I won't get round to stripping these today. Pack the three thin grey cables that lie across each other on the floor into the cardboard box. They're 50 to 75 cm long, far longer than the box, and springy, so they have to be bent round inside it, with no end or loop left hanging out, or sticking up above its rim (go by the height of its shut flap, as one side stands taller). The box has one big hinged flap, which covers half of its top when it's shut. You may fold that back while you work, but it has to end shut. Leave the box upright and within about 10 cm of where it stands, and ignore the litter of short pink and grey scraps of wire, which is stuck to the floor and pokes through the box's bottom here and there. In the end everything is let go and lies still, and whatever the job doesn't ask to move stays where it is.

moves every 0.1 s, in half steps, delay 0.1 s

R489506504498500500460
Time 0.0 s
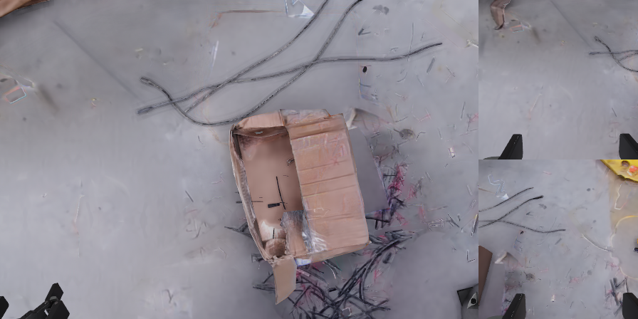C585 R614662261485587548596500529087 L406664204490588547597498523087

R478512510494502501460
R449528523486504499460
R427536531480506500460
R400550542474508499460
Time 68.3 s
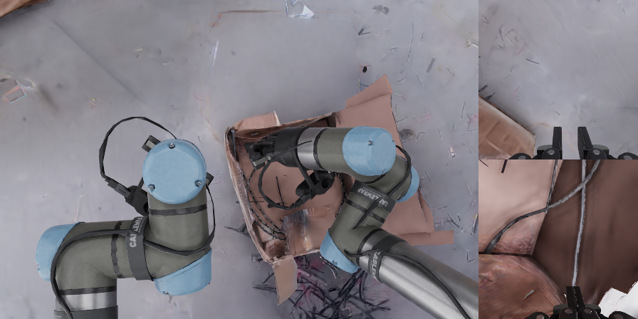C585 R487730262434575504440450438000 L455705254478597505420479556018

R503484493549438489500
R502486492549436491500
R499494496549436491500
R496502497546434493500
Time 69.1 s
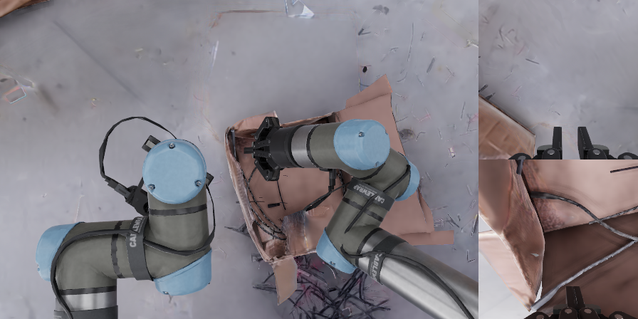C585 R486730260441581499509505401000 L455705254478597505420479556018

R480518496516474499500
R477518493508486500500
R479516494
R482510497502498500500
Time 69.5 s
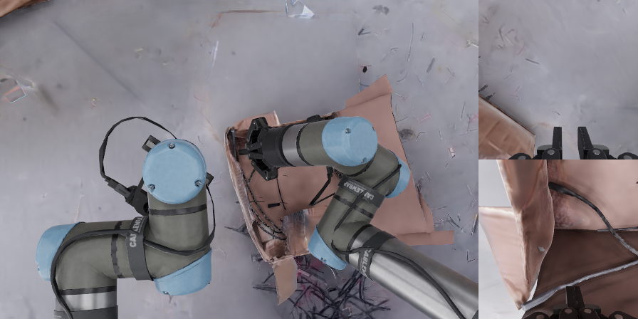C585 R483733260442581498521512403000 L455705254478597505420479556018

R490504498
R494502499
hold
hold
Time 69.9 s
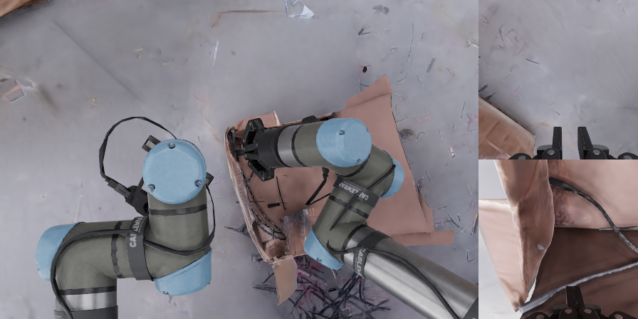C585 R481734259442581498521513403000 L455705254478597505420479556018

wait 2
R496504497502500502500
R493508497504500503500
R491518496506502503500
R491524496507502503500
R493530495509504504500
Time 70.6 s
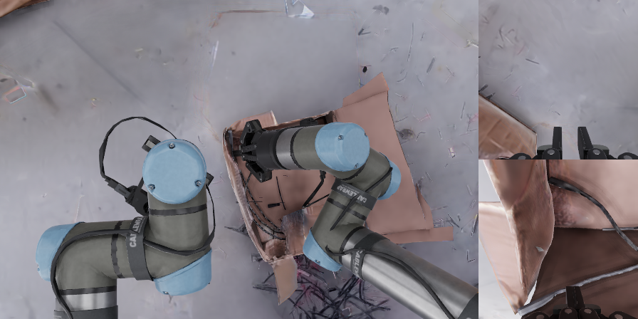C585 R480736259440580501520516403000 L455705254478597505420479556018

R495530493511504504500
R496534491514504503500
R497536493514504501500
R497538493515504499500
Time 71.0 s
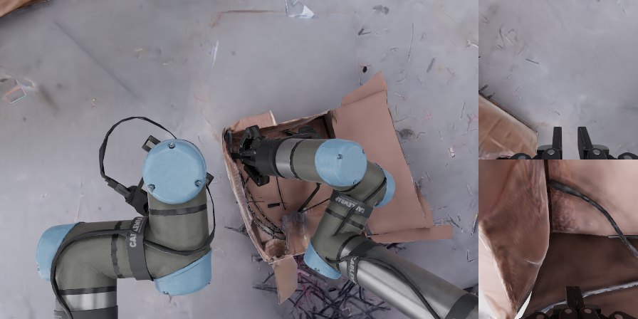C585 R478741258438578509517525405000 L455705254478597505420479556018

R499538494513506496500
R502538492514504492500
R503540493514504489500
R503540493512502488500
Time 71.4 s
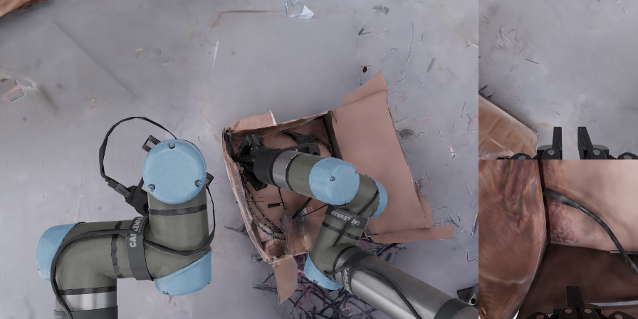C585 R478748257442579518516533407000 L455705254478597505420479556018

R503540493511504488500
R505538493506504489500
R508538491502506488500
R509534494500506490500
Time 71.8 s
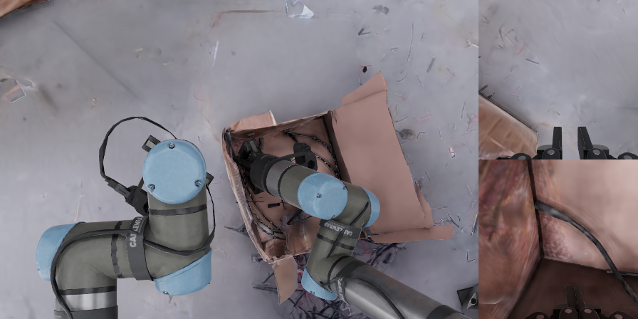C585 R479754256448582523515536408000 L455705254478597505420479556018

R507530493500506492500
R505518497
R503510496
R502502498
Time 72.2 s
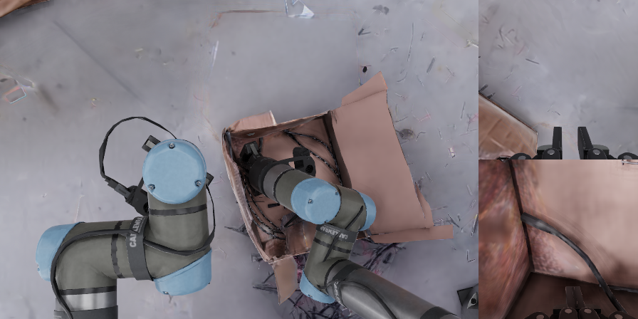C585 R479758255451583525514536408000 L455705254478597505420479556018

R502502498
hold
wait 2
R498488500495500505500
R496474501492498511500
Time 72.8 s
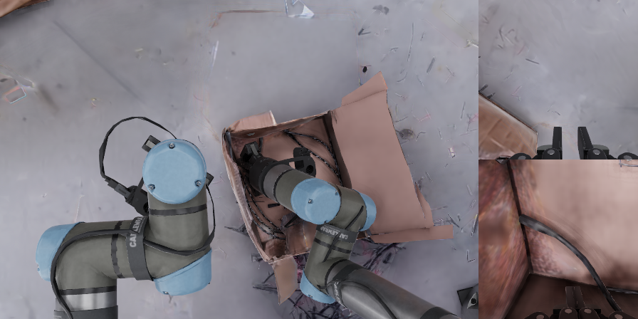C585 R479758255451584524514535407000 L455705254478597505420479556018

R493456503486498518500
R491446504484498521500
R489444504474496519500
R489446504468494518500
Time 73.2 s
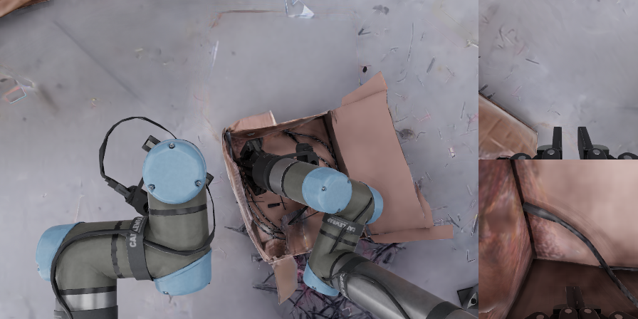C585 R478750255441580514512526404000 L455705254478597505420479556018

R494452501466494516500
R499454496469494514500
R501454494473494513500
R502454492477492512500
